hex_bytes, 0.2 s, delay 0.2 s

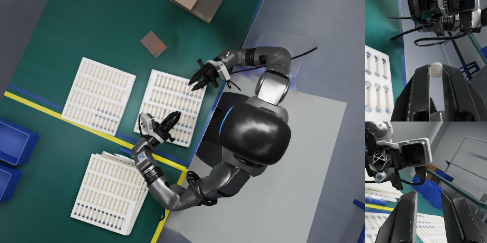R 33 940 141, -72 -30 -62, -45 -48 75, 17. L -17 958 49, 69 6 72, 51 -75 -42, 8. Camera 1099, 0 100 3, 100 0 0

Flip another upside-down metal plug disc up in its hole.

80D7A986E856859820C688128318287F58D9744F6F
